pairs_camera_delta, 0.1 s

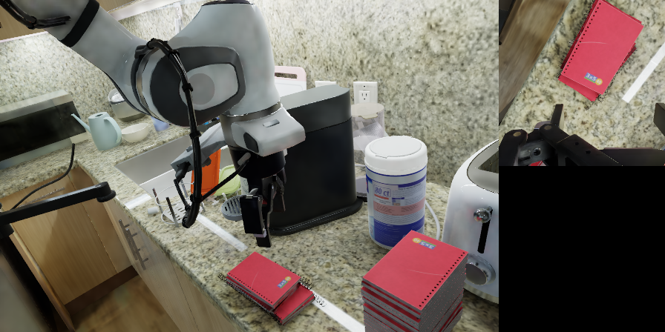R 39 104 553, 19 88 44, 31 -48 82, 88. Camera 498, -20 -88 -43

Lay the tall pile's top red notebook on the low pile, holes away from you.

position x=+32 y=-8 z=-34 rotation rx=-2.8 ry=-9.8 rz=-5.4 grip=+1
